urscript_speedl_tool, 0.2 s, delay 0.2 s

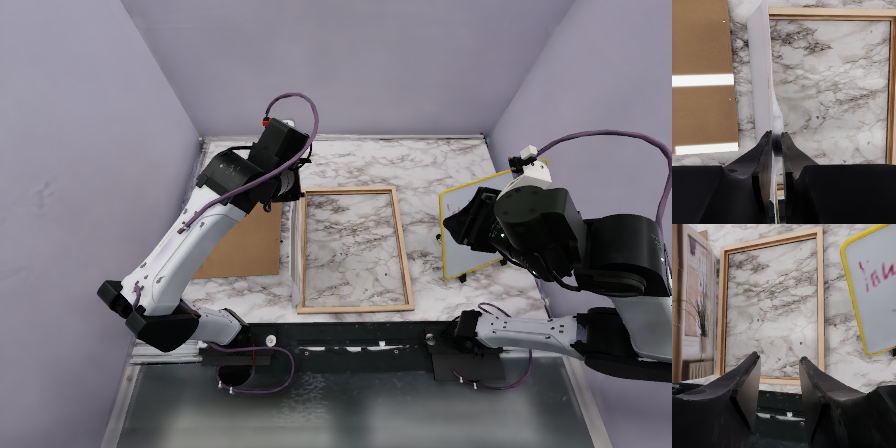R 228 468 271, -21 54 81, 94 33 3, 33. L -102 539 398, 6 72 70, 100 -9 2, 9. Camera 853, 0 87 49, 100 0 0

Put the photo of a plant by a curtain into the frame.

speedl(in_tool([0.000, 0.000, 0.000, 0.00, 0.00, 0.00]), a=5) # right
rq_move(157) # right
speedl(in_tool([-0.009, 0.024, 0.010, -0.03, 0.01, -0.05]), a=5) # left
rq_move(255) # left
